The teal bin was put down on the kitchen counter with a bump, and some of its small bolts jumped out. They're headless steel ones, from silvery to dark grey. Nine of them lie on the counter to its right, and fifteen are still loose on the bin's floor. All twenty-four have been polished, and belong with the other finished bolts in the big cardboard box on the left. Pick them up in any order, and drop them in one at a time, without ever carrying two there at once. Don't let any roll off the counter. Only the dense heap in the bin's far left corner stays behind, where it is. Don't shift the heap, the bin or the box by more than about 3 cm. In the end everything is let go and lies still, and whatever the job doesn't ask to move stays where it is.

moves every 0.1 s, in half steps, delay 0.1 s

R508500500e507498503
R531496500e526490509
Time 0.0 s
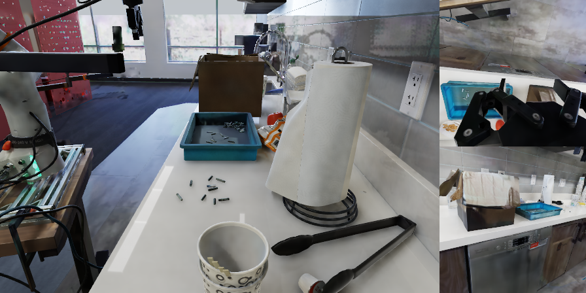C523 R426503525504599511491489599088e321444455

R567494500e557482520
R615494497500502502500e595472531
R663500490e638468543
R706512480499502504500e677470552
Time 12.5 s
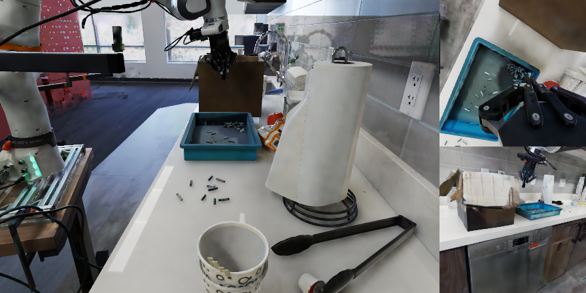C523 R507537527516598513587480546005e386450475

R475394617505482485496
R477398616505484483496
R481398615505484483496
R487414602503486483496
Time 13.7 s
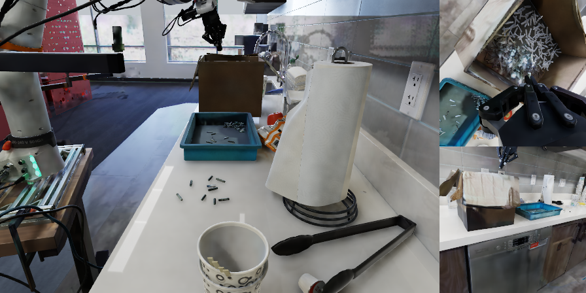C523 R502514574528592526572462558005e387453485

R506478529499498492496
R504478524499498492496
R504478520499500492496
R501478518497500493496
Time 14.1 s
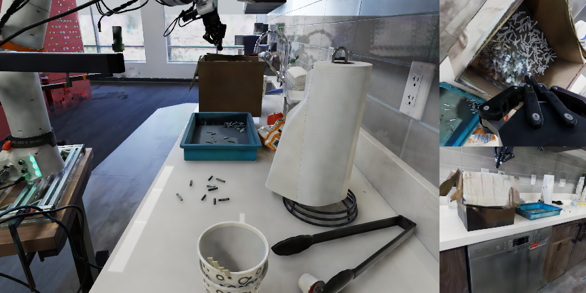C523 R503514579529592527570460559005e388455487

R499478518497500493496
R499478518497498493496
R499478514497498493496
R499478506497500493496
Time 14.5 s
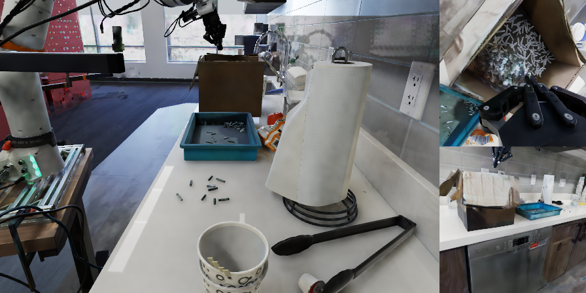C523 R503514583530591527570459559005e389457489

R500478500497500494496
R499478496497500494496
R499478496497500494496
R497478494497500494496
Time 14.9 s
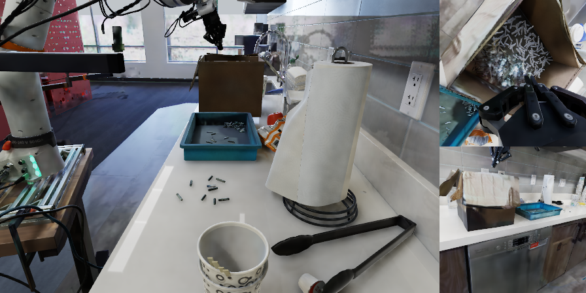C523 R503514584531591527569459559005e390457489

R497482494
R495486495
R495492493
R494494491
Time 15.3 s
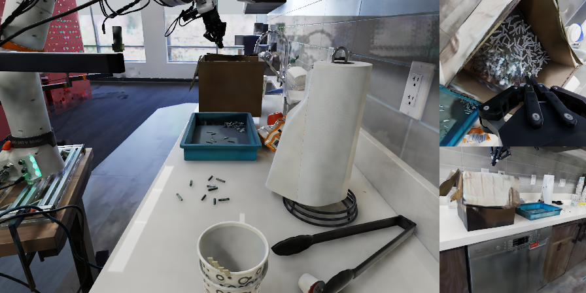C523 R503512584533591527568458560005e389457489

R494496491
R494500491
R493504493
R493506493
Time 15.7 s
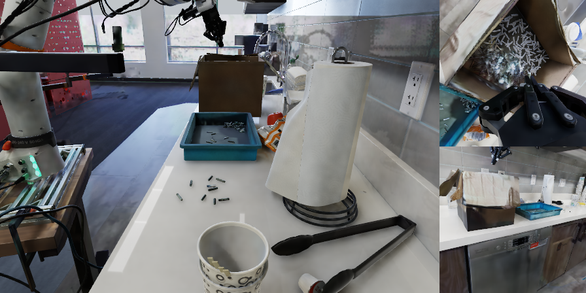C523 R504511584533590527568457560005e389457489

R491506496
R493504495
R493502497
hold
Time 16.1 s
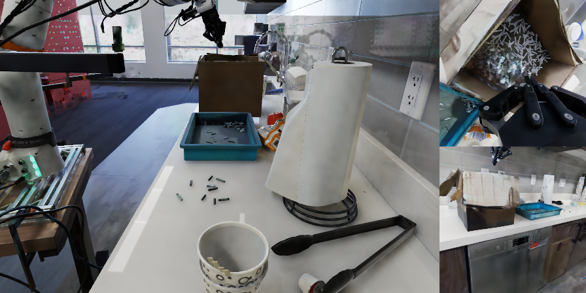C523 R503511583533591526568458560005e389456489

hold
hold
hold
hold
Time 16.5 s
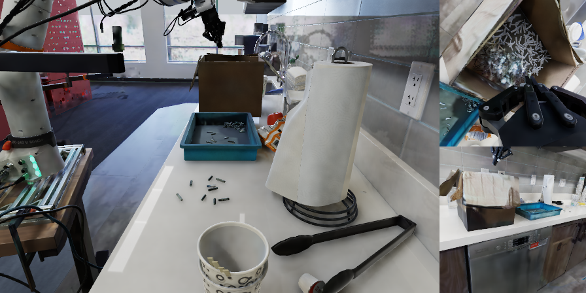C523 R502511583533591526568458560005e388456489

R501500494498496500521
R500500488496492501521
R494500458493488503519
R491500430489482504510
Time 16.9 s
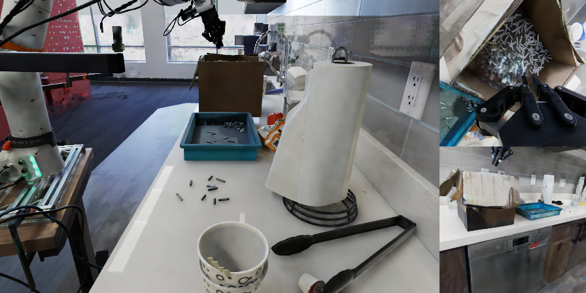C523 R502512582532591525568459561021e388456488

R487502409489480504500
R483502397489478504500
R479506398491480506500
R474516403491478506500
